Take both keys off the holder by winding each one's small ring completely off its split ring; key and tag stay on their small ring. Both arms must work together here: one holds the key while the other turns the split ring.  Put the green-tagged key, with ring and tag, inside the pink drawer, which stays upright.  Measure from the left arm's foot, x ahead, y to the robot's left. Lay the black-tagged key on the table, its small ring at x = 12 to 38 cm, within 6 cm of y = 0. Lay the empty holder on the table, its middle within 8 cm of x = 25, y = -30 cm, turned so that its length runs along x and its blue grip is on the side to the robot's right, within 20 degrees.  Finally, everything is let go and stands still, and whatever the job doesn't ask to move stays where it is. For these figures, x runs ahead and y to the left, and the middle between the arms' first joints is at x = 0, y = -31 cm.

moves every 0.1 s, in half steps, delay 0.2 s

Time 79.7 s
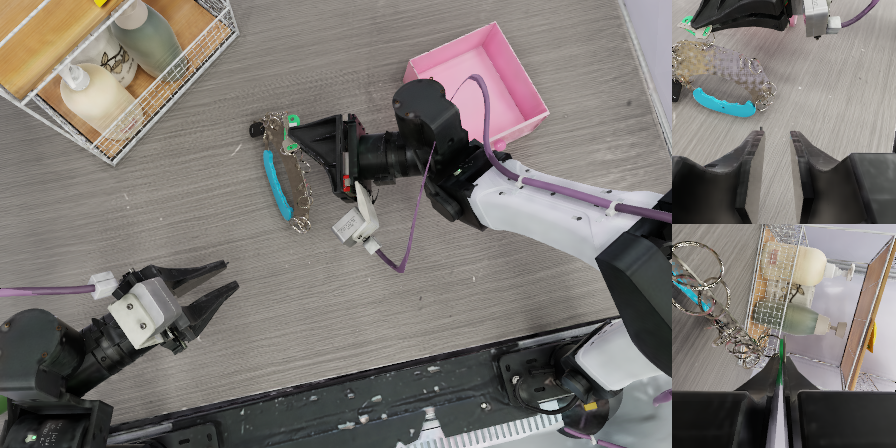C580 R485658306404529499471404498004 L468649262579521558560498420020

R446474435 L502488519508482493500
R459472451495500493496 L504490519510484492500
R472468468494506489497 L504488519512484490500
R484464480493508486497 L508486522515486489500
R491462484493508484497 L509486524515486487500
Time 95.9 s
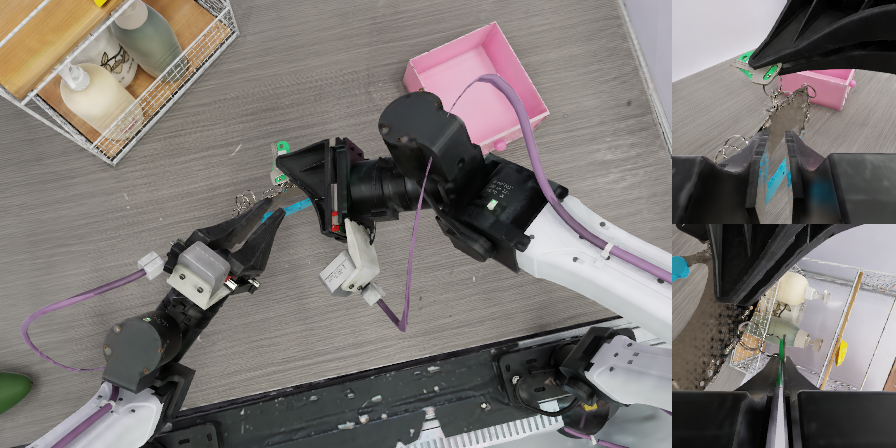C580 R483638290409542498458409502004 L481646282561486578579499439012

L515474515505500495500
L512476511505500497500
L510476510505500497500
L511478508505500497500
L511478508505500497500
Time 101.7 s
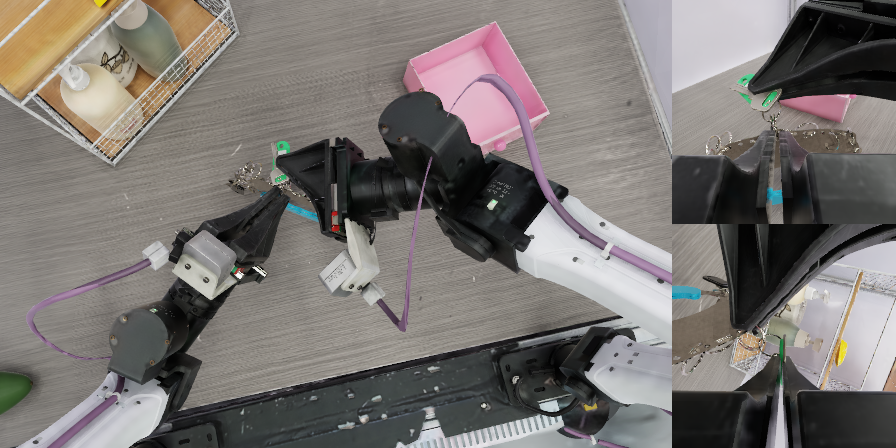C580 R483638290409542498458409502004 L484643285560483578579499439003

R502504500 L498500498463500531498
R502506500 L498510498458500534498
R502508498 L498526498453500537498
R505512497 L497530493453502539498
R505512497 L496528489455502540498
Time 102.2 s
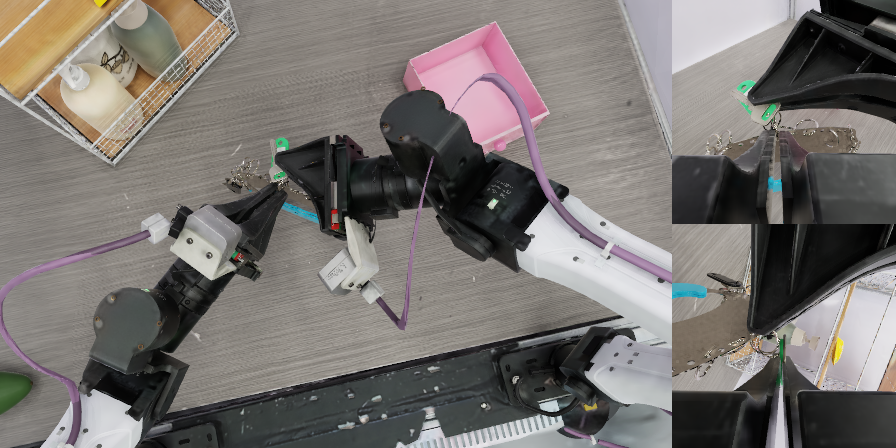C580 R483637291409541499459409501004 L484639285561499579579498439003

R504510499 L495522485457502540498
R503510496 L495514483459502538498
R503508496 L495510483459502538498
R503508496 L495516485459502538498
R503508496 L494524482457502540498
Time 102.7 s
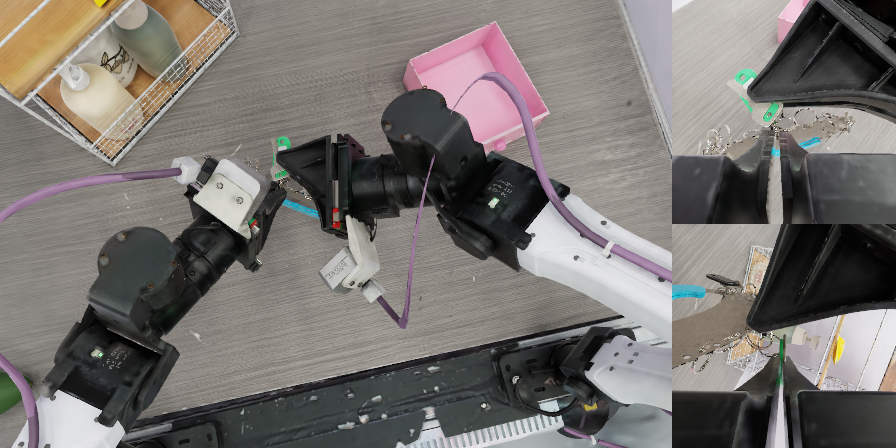C580 R483637291409541499459409502004 L484639286558532575580497440003

R503508496 L492524480457504540498
R503508496 L492518480457504538498
R502506498 L490512479457504538498
R502506498 L490510478469504528498
R500504498 L491510476481504521498
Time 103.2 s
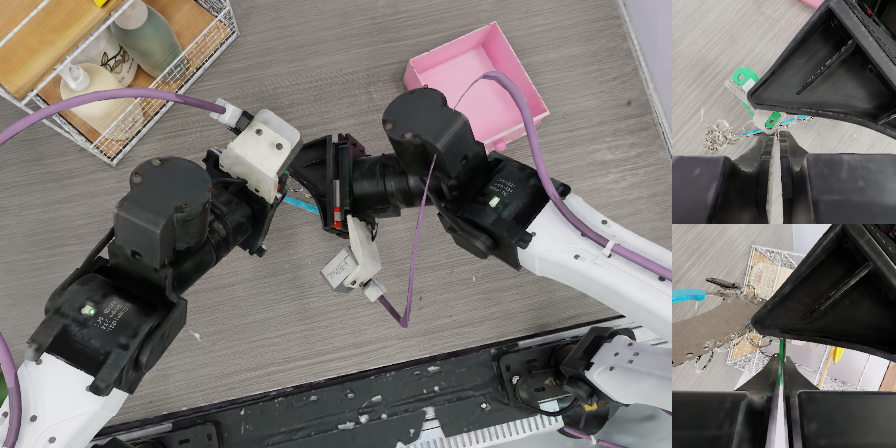C580 R483638292409541499459409501004 L484640287549560564581498441003

L491508474491506512498
L494502480496506509498
R498496502 L495500485498506508498
R497494504 L495498487498504508498
R497494504 L497498487499504506498
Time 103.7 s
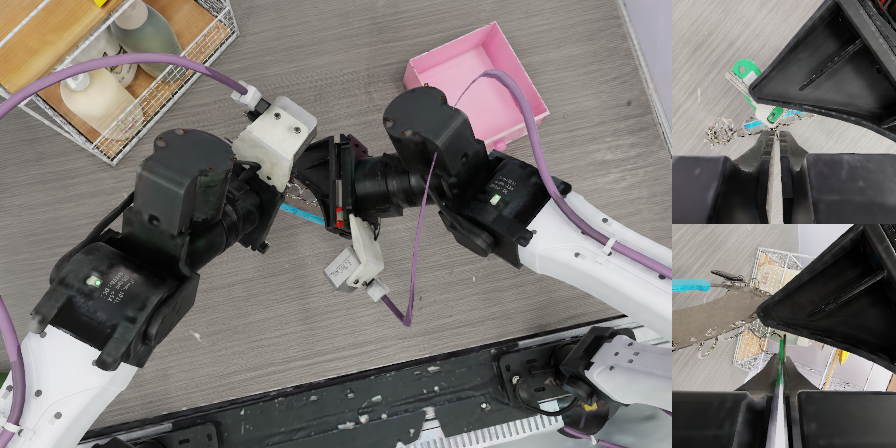C580 R484639291410543498457410503004 L484641286544569557581498441003

R497494504 L496498489
R497492504 L495498493
R497492504 L495498493
R499492504 L495498495
R499492504 L497498495
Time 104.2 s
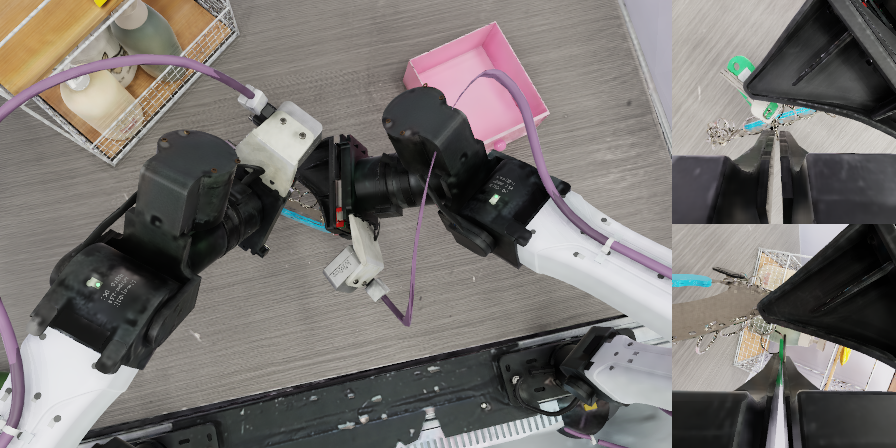C580 R484639291410543498457410503004 L484641285544571556579499439003

R499492504 L496498497
R499492504 L498500498
R499492504
R499492504
R499492504
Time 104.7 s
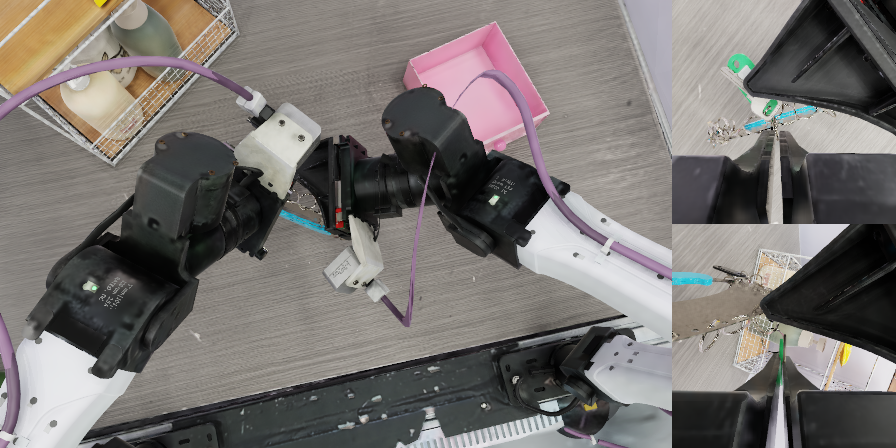C580 R484639291410543498457410503004 L484641284543571556579500439003

R499492504
R499494504
R499494504
R499494504
R500494502
R500494502
R500494502
R500494502
R500494502
R500494502
R500494502
R500496502
R500496502
R500496502
R500496502
hold
L504506503
L507510508
L508512512
L511516515
L511516515
L510516512
L508514510
L507512508
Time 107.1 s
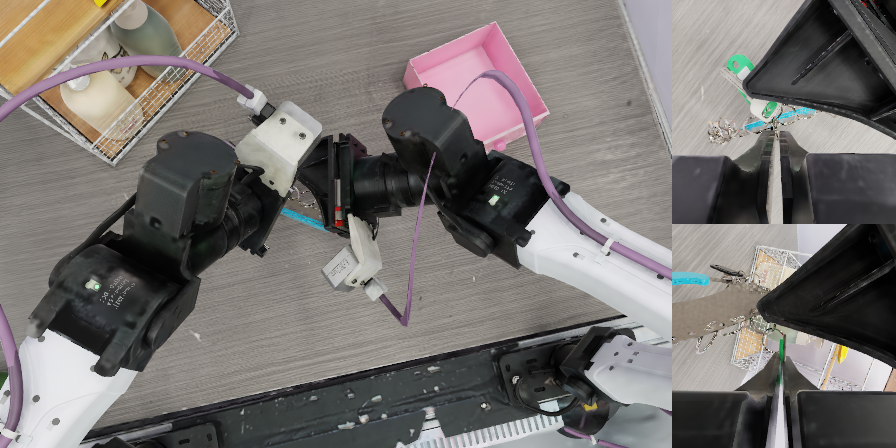C580 R484639292409542499458409502004 L484641285543570557579501439003

L507512508
L507512508
L507512508
L503508505
L502506500
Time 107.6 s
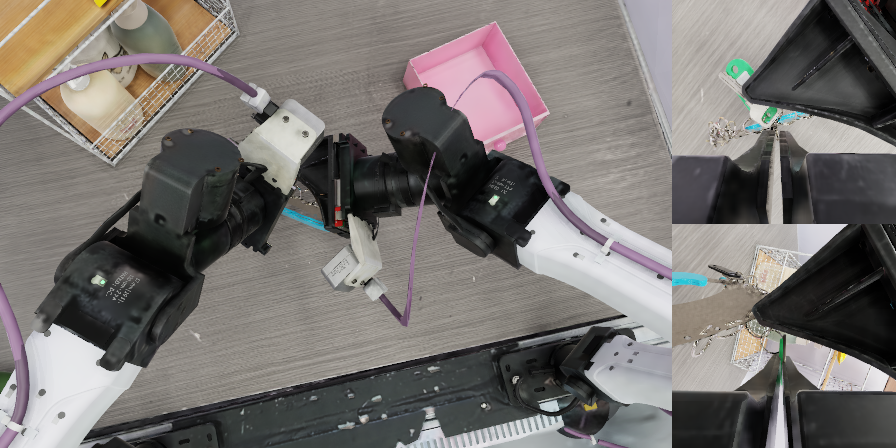C580 R484639292409542499458409502004 L484642286543570557579501439003

L500504498
hold
hold
hold
R498496500
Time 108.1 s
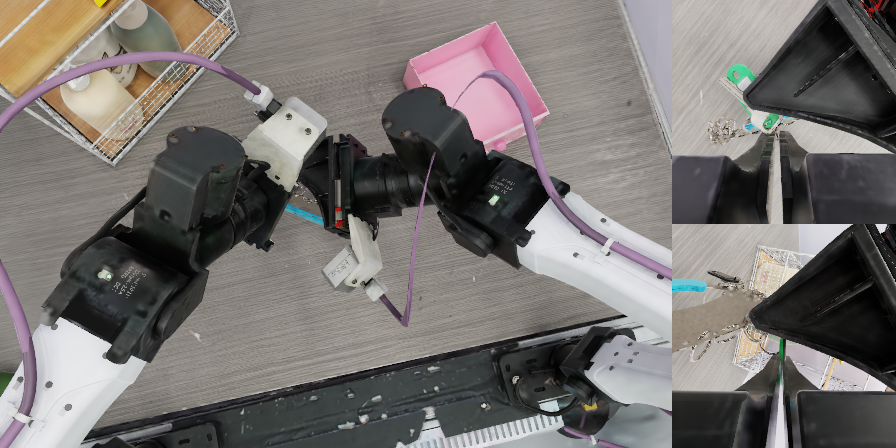C580 R484639292410543499457410503004 L485642287543570557579500439003

R498496500
R498496500
R498496500
hold
R498496500
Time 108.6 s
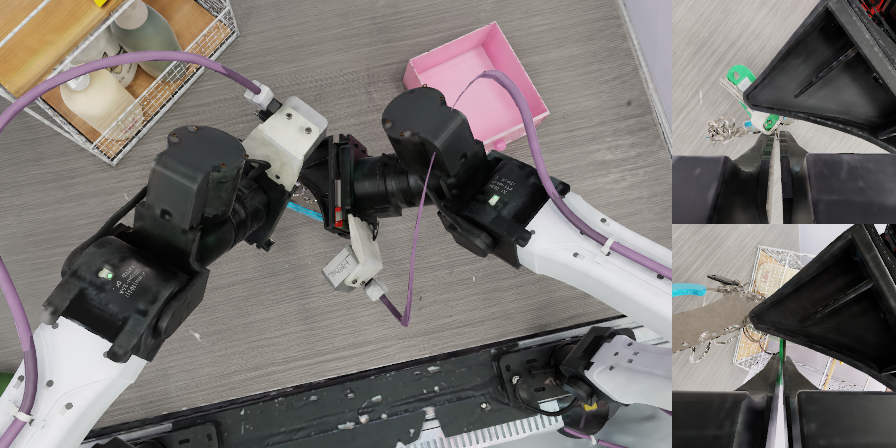C580 R484639292410543499457410503004 L485643287543570557579500439003

hold
hold
hold
hold
hold
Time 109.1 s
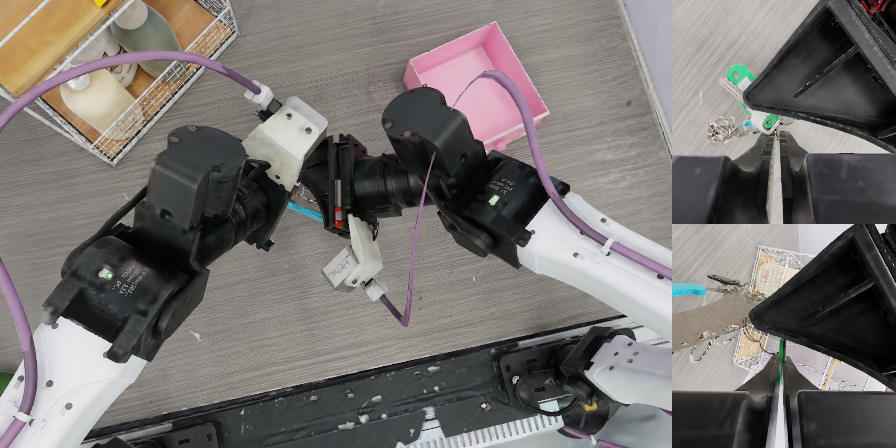C580 R484639292410543499457410503004 L485643287543571556579500439003

hold
hold
hold
hold
hold
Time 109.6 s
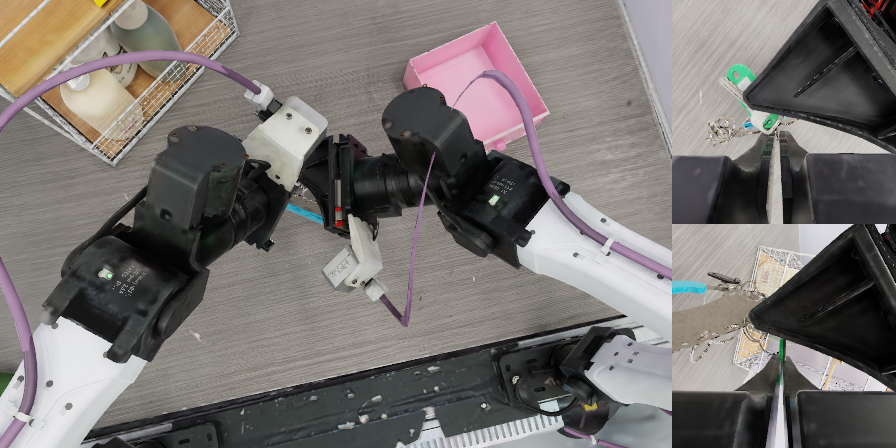C580 R484639292410543499457410503004 L485643287543571556579500439003

hold
hold
hold
hold
hold
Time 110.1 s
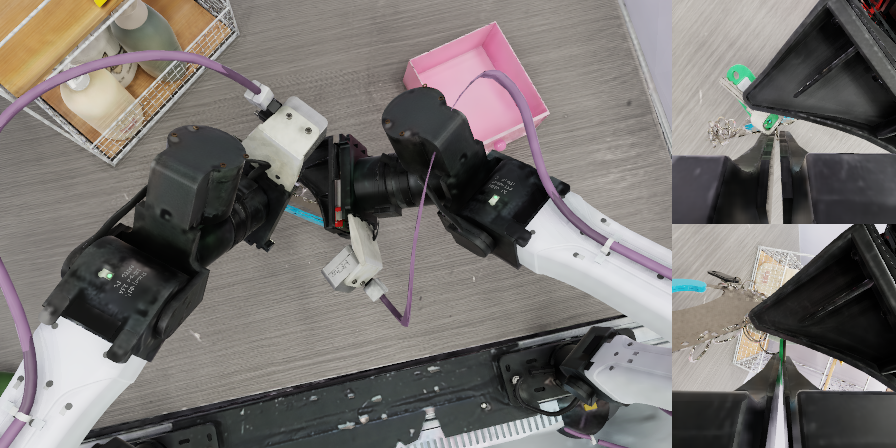C580 R484639292410543499457410503004 L485643287543571556579500439003

hold
hold
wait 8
L498502498498500500514
L498500498498500500508
L500500498500500500506
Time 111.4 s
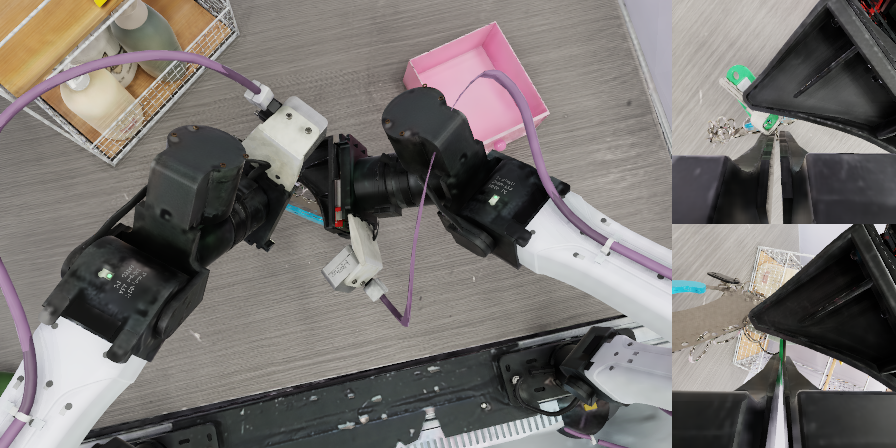C580 R484639292410543499457410503004 L485643287543571556579500439003

R507520495495500495497 L506488511507500497500
R512540490490500490497 L510480521511500494500
R513542488490500490497 L510480521511500494500
R513540488490500490497 L510480521511500494500
R513540488490500490497 L508482518521500486500
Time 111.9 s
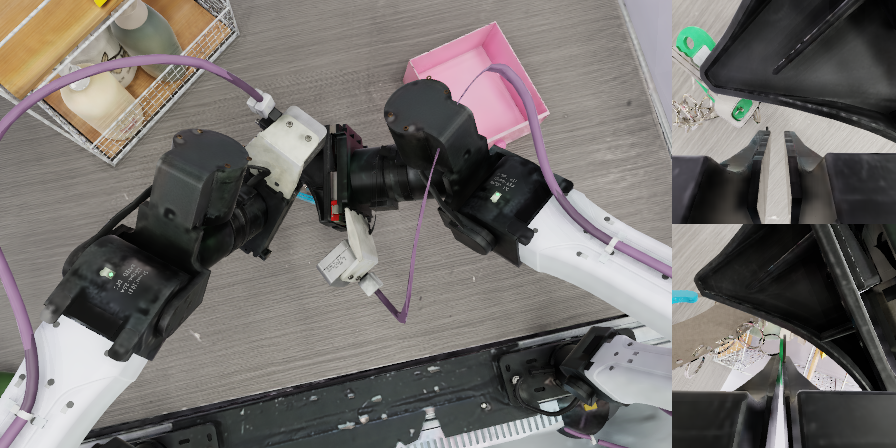C580 R482633293407538500462407499004 L483645284541575552579499439010

R512536490490500490497 L506486511531500478500
R508522491493500492497 L501490504536500473500
R503510495 L498478502542500468500
L501460515549498463500
L500458518551498464500
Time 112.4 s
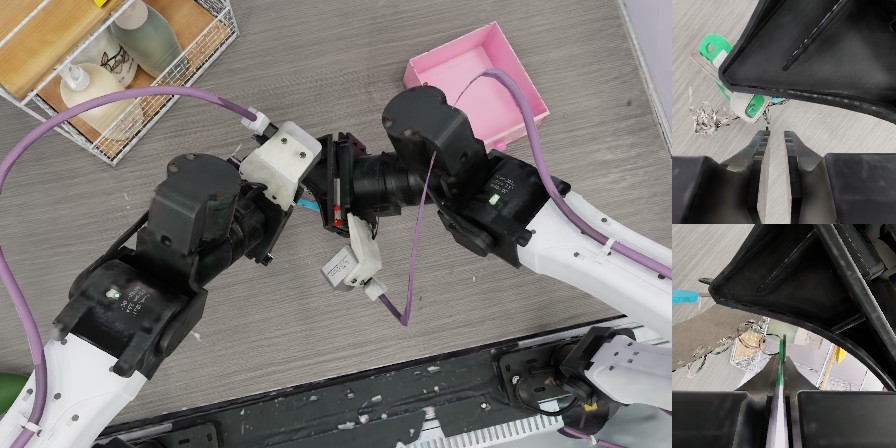C580 R484638292409542499458409503004 L484648284546567558579499438010

L498462518549496463500
R500496502 L498460518549498463500
L498458518551498462500
L498454518553498462500
R500496502 L497450516553498462500
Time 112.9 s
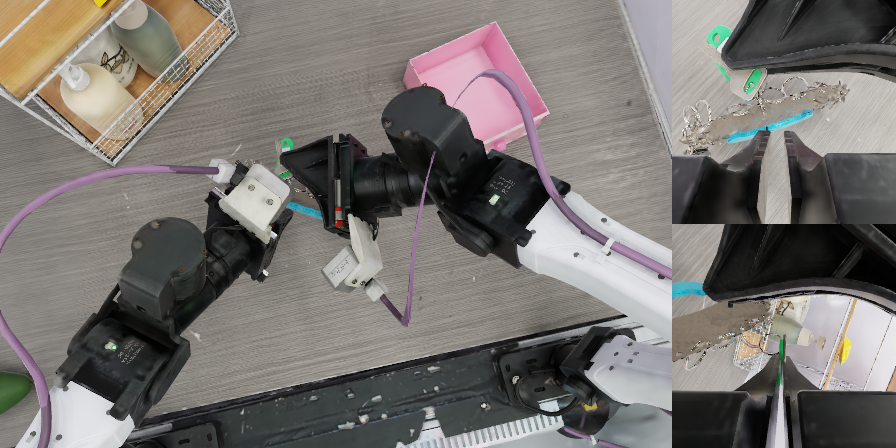C580 R484639292410543498457410503004 L485649283556543570578499438010

R500496502 L497446516553498462500
L495442515555496461500
L495448513553496460500
L494456511551496462500
L492450509553496462500
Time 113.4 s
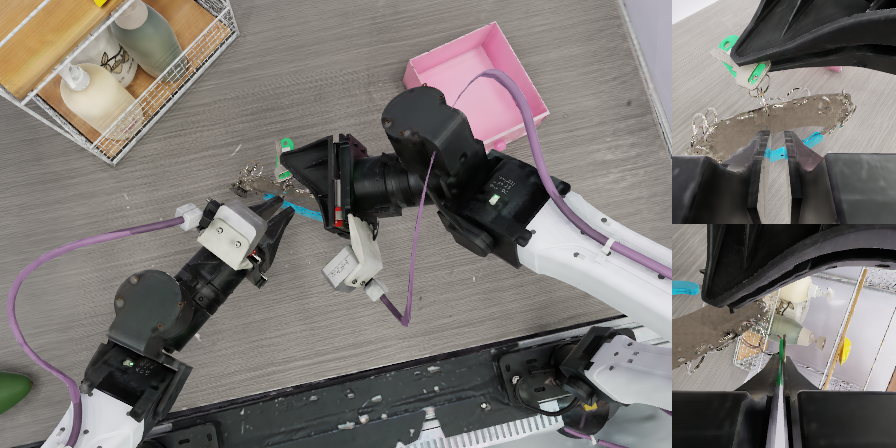C580 R484639292410543498457410503004 L485649284562514577578498438010

L490440508545496469500
L489434506538496477500
L487432503528496483500
L485452501519496490500
L485474501509496494500
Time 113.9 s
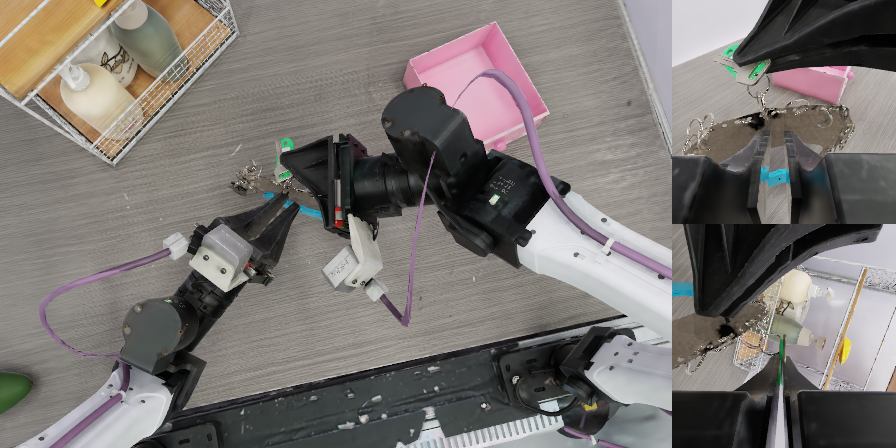C580 R484639292410543498457410503004 L486648285562490578578498438010

L485484503507496495500
L487488501505496497500
L492494500
hold
hold
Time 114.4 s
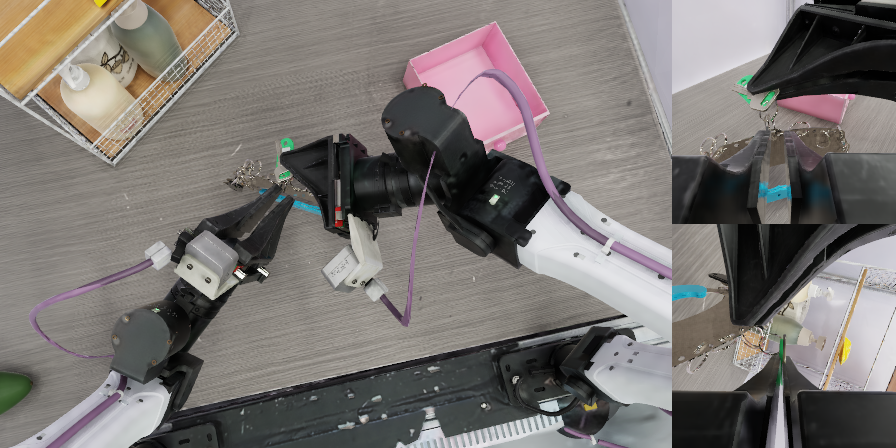C580 R484639292410543498457410503004 L484643285560483578579499439010

hold
hold
hold
hold
hold
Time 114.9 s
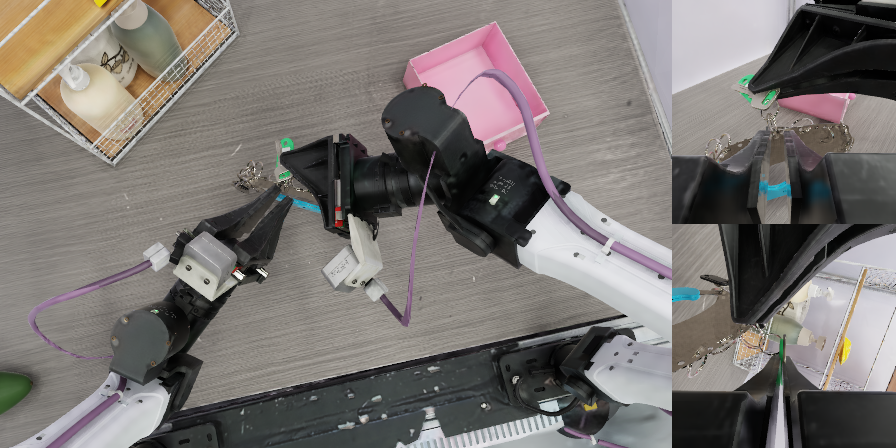C580 R484639292410543498457410503004 L484643285560482578579499439010

hold
L500504500
L500504500
L500504500
L500504500
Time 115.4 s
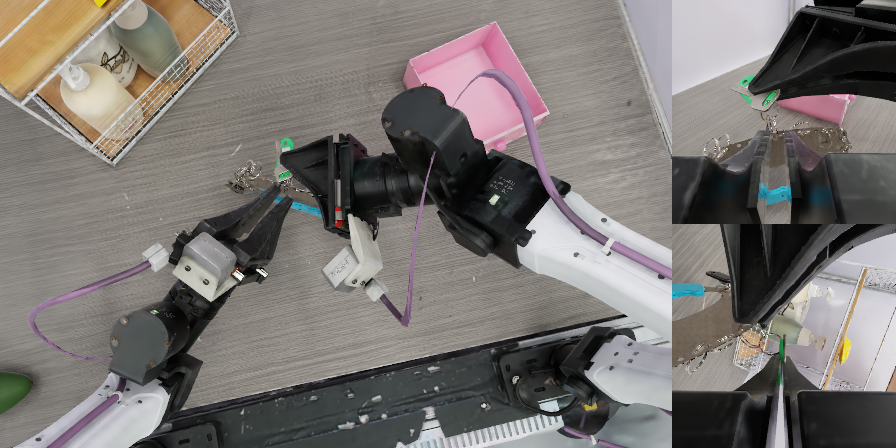C580 R484639292410543498457410503004 L484643285560482578579499439010

L502504500
hold
hold
hold
hold
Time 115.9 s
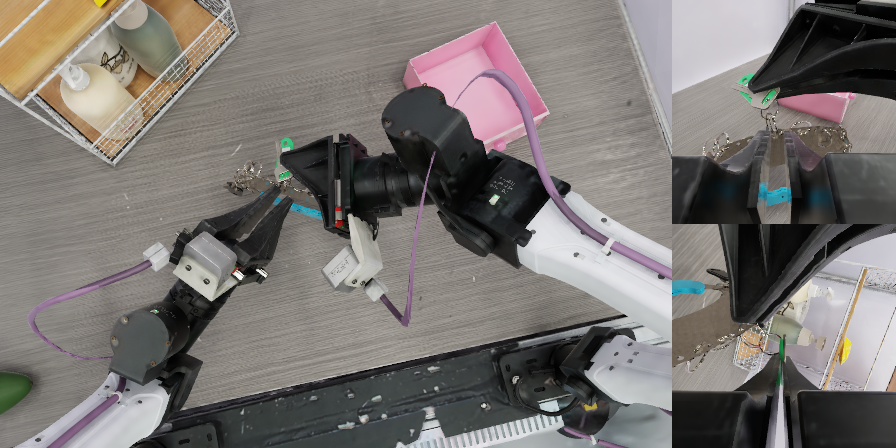C580 R484639292410543498457410503004 L484643285560483578579499439010

hold
hold
hold
hold
hold
